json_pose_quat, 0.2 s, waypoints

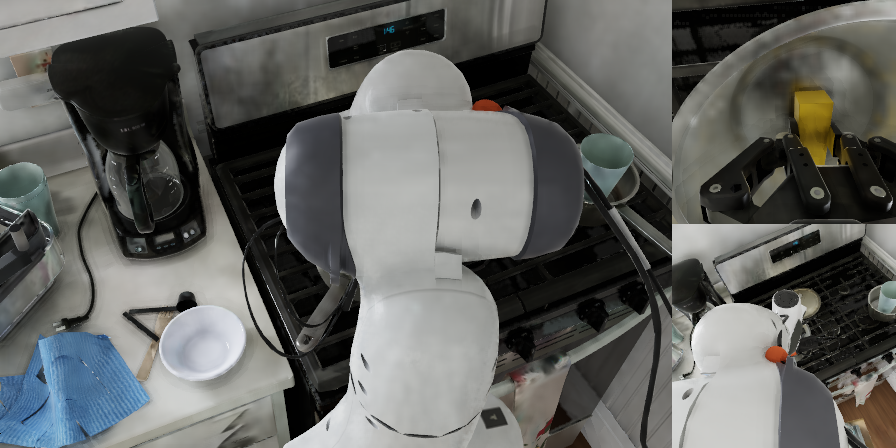R 446 -83 64, 14 10 -99, -10 99 9, 31. Camera -243 115 969, 64 -14 -76, -22 -98 -1
{"arm": {"position": [0.446, -0.083, 0.064], "rotation": [0.071, -0.047, 0.995, 0.046], "gripper": 0.031}}

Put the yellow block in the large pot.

{"arm": {"gripper": 0.045}}
